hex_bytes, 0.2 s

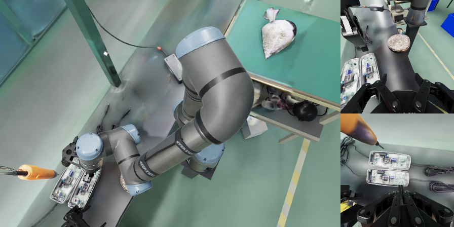R -314 985 94, -24 96 -14, 23 19 95, 4. L -282 989 -75, 39 82 42, 73 0 -68, 87. Camera 1073, 0 95 33, 100 0 0

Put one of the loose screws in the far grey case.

88980F84180681A7ECFFF800800800800800800018
